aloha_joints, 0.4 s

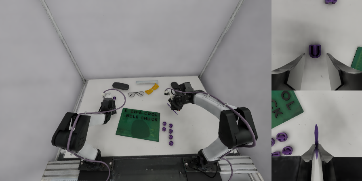R joints 12 94 63 -35 -24 -39, 339 -188 91, 31 46 -83, 83 -56 -1, 6. L joints -12 90 32 18 -17 -15, 360 272 35, 76 14 -64, 19 -98 1, 45. Camera -115 52 825, 64 3 -76, 1 -100 -3
[-0.213, 1.572, 0.559, 0.319, -0.297, -0.266, 0.49, 0.210, 1.635, 1.100, -0.606, -0.412, -0.688, 0.07]

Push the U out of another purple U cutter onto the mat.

[-0.213, 1.572, 0.559, 0.319, -0.297, -0.266, 0.51, 0.082, 1.577, 0.933, -0.204, -0.833, -0.562, 0.00]
